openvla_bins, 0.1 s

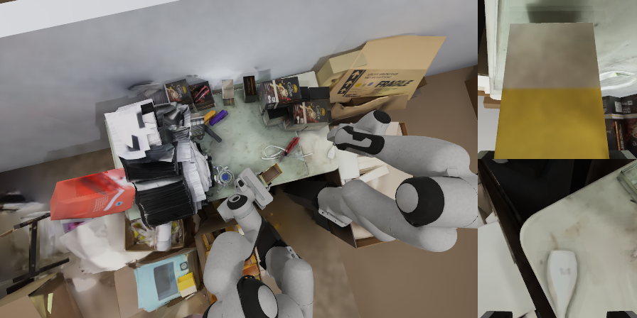R 525 -68 1051, -8 33 94, -96 -29 2, 58. L 131 99 1025, 74 -55 38, -62 -78 7, 57. Camera 1137, 1 -9 -100

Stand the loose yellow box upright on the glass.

128 128 128 128 128 128 194 128 128 128 128 128 128 179
